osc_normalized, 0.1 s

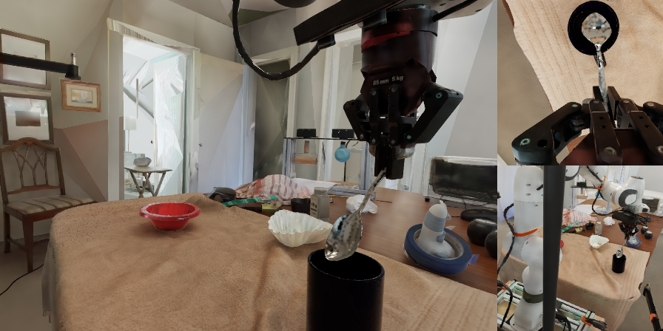R 518 -267 213, 7 -1 -100, 29 96 1, 13. Camera 181 -386 239, 67 74 -9, 74 -67 4

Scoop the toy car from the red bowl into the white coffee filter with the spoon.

[0.011, 0.088, -0.007, -0.001, 0.025, 0.067, 0.99]
